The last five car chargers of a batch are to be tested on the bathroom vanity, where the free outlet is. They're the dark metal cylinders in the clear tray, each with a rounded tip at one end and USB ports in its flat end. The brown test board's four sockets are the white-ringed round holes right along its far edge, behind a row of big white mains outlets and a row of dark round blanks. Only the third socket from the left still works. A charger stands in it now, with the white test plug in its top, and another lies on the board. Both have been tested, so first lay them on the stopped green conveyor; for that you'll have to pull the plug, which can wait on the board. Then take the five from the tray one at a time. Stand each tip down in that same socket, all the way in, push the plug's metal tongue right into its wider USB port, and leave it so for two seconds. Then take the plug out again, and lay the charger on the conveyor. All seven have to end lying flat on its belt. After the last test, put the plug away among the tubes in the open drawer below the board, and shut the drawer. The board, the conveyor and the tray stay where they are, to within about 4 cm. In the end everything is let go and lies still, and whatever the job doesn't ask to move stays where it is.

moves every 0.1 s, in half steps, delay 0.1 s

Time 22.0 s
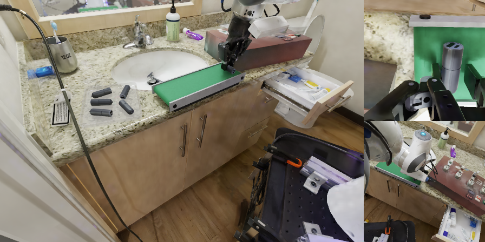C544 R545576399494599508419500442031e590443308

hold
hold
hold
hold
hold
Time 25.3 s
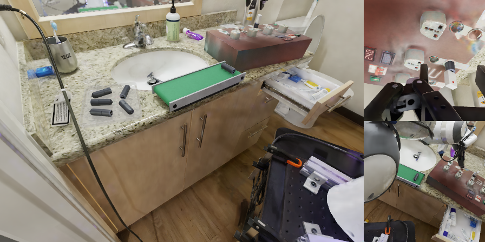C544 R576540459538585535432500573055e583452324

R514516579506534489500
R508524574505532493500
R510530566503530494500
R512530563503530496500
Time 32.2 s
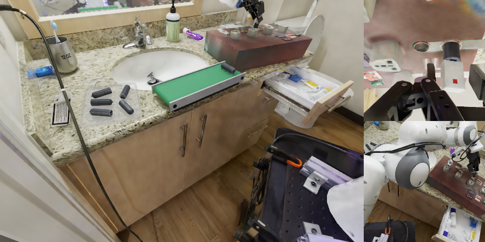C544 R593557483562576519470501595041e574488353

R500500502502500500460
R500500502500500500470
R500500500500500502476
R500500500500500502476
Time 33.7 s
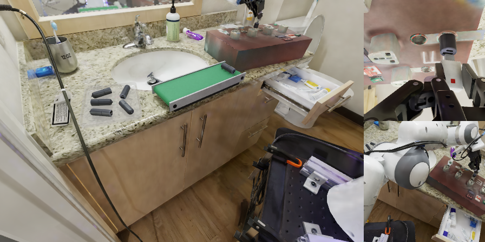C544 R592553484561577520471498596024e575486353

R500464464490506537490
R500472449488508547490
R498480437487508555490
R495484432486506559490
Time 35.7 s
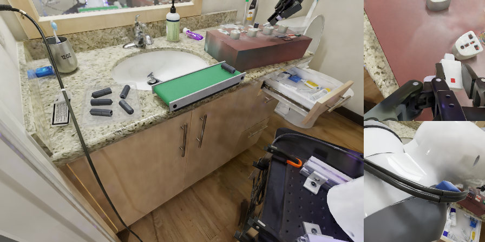C544 R591551446442581505504497600024e606453333

R497524481497504546490
R501526496499502534490
R499526508501500520490
R498522514502500512490
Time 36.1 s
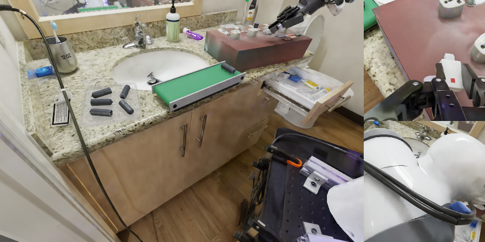C544 R591556441427568506508501600024e610454334

R497520516503498509490
R501516516503498509490
R505516517503500507490
R507516517503500507490
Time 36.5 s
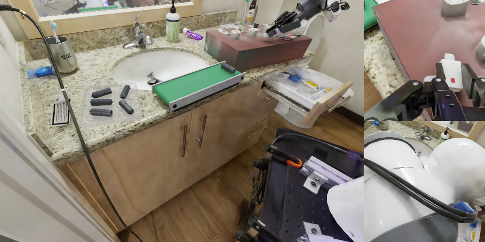C544 R589559440425566505508501600024e610456336

R509518520503500507490
R509518520503500505490
R509514520
R509508522
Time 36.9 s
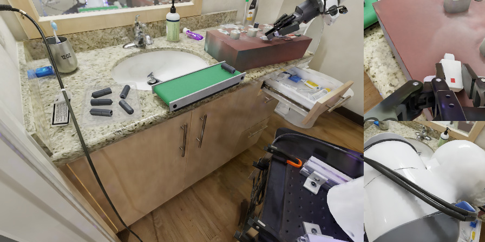C544 R589562439425566504507502600024e610457337

R508504524503502505490
R510502524503502505490
R510502524503502505490
R510502524
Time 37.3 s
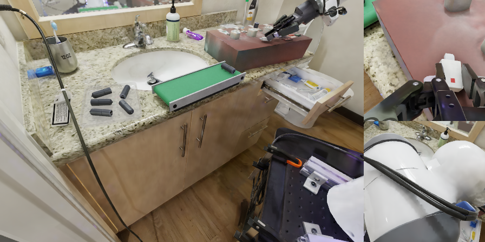C544 R589562439425566504507502600024e611457337

R509502522
R507502517
R502500512
R499498506
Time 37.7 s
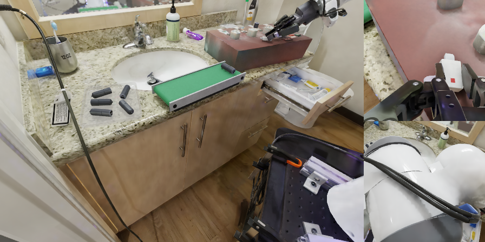C544 R591562442424565506509500600024e611458338

R496498501
R497496495
R499496494
R499496494
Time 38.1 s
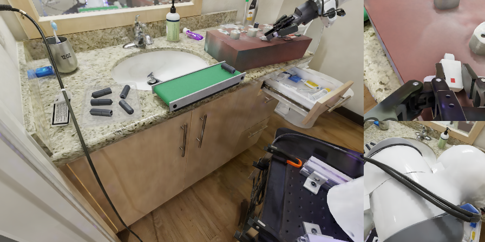C544 R590562443424564506508500600024e612459339

R501498496
R501498496
R503498496
hold
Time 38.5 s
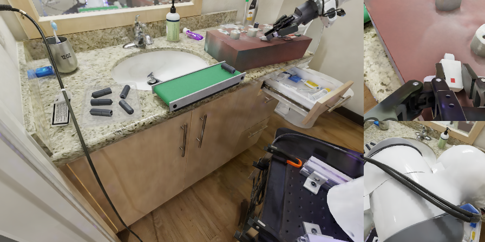C544 R590562443423564506508500600024e612459339

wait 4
R500498498500500500520
R498498498500500500520
R498498498500500500520
R498498498500500500513
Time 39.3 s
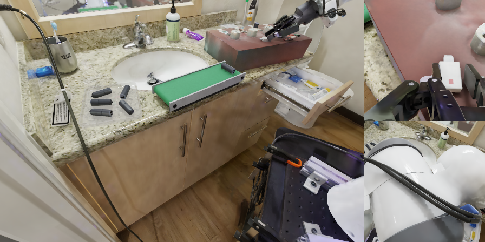C544 R591562442423564506508501600035e612459339

hold
hold
hold
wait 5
R514488498
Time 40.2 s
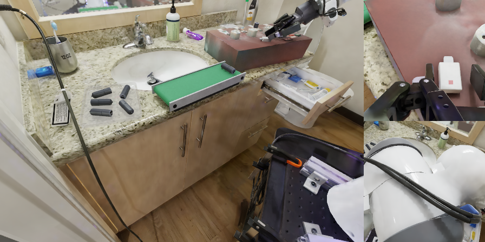C544 R591562442423564506508500600044e612458339

R529472497
R533458497502498490500
R533448499503496482500
R519446505505490468500
R509444509507488459500
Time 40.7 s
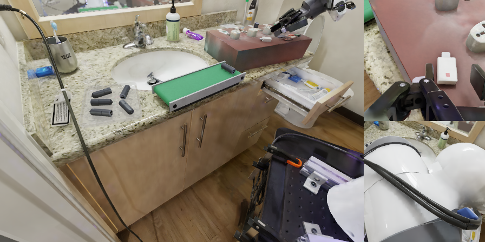C544 R595556442425566506507498600044e612456336

R498450522508488449500
R495456534511490445500
R491466545511490443500
R494472552513490443500
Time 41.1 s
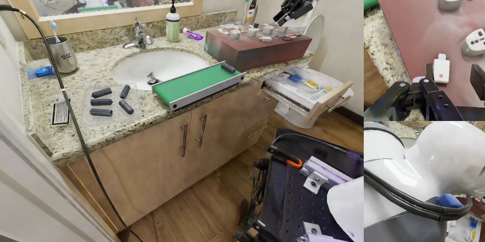C544 R594548443442581504498494600044e608452331

R496480560513490443500
R495486566515490446500
R494492572515490446500
R494496576515490446500
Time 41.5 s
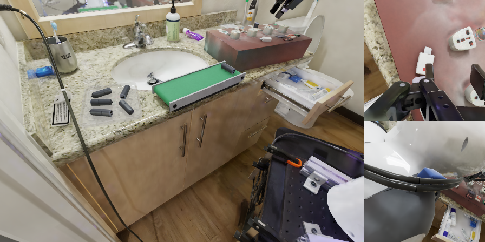C544 R592544448465593505488490599044e602451329

R493504582515490446500
R492510586515488446500
R492516590515488444500
R491520592517488444500
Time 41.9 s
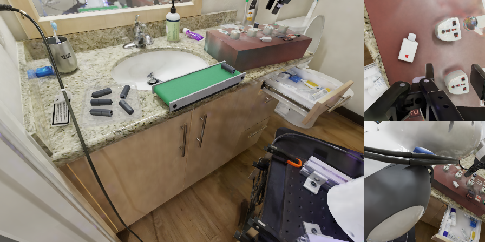C544 R591542455489599509479489597044e597452331

R489524591517488444500
R487526591517486446500
R488528589517486446500
R488530589517486446500
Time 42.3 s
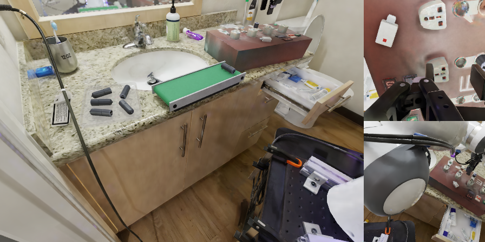C544 R590545463515598515470490595044e589457335

R488532587517484446500
R486536585519484444500
R489542581519482444500
R488546575519482446500
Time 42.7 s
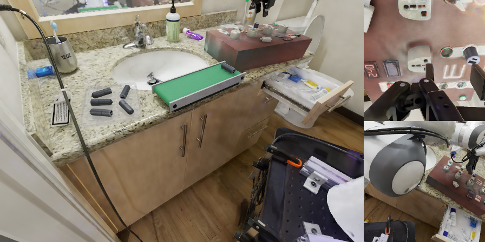C544 R589549470539590522462494592044e581464340

R491550567517482448500
R492550562516482450500
R492536551514486464500
R494532548512488478500
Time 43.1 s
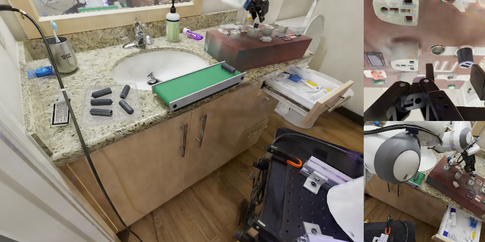C544 R590556475558576529455500589044e573472343

R497524544508490485500
R501520543508490491500
R496516538507492493500
R492518535505492495500
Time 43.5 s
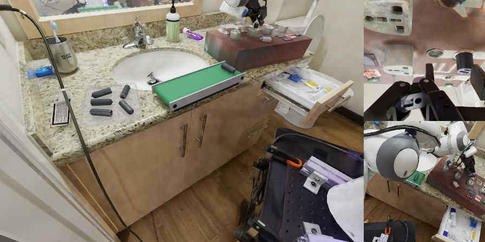C544 R593559478563571531454502589044e570476344

R492520535505492497500
R492524537505492497500
R496526538505492497500
R496526538504492499500
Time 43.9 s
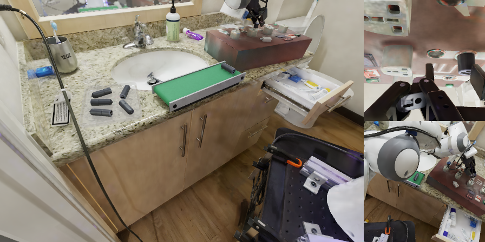C544 R594560478563571531454502589044e570477345

R496526536504492499500
R497526534504492499500
R497526532504492499500
R497526532504492499500
R497526532504492499500
R497526532504492499500
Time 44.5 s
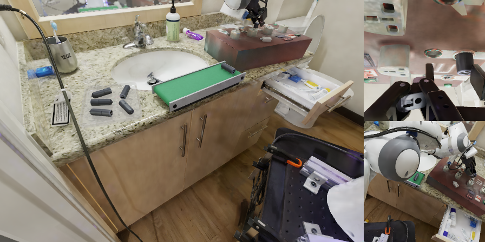C544 R594560479563571532454501589044e570478346

R498524526502494498500
R495520519
R491516517
R488508514
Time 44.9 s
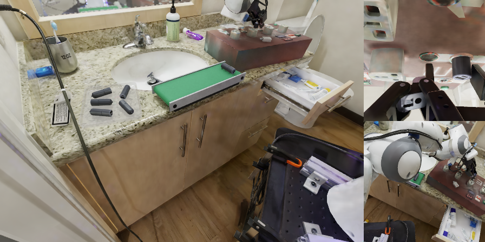C544 R595563482563570534452501588044e570480347

R486502510
R489496504
R494494501
R498496498
